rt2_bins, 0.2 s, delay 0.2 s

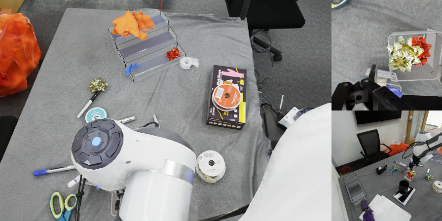R 641 50 138, 3 -1 -100, -8 100 -1, 87. Camera 539 137 742, 3 -46 -89, -100 -7 0

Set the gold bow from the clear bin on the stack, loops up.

0 128 128 128 128 128 128 0
